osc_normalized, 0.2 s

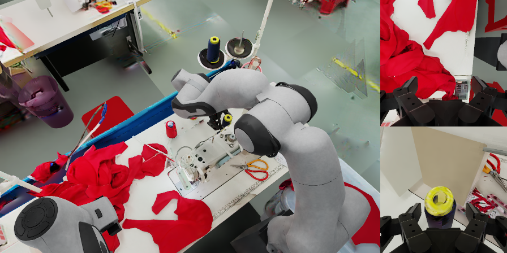R 498 -363 68, -63 -40 -66, -55 84 2, 70. L 324 265 297, -3 1 -100, -100 0 3, 85. Camera 143 91 1037, 40 -28 -88, -57 -82 0

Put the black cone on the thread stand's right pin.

[0.000, 0.002, -0.002, 0.000, 0.000, 0.000, -0.64, 0.000, 0.000, 0.000, 0.000, 0.000, 0.000, -1.00]
